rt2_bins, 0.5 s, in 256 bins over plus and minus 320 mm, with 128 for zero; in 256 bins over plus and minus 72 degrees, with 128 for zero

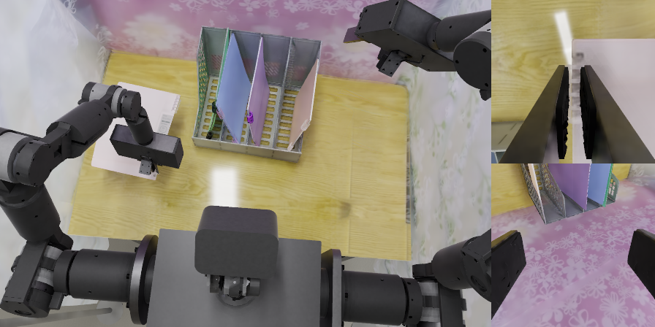R 419 -195 607, 43 37 -83, 8 89 44, 69. L 288 243 179, -13 1 -99, 15 99 -1, 6. Camera -12 -12 1239, 30 2 -95, 8 -100 1

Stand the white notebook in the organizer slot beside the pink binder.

0 128 128 128 128 128 128 51 145 118 172 117 101 134 255
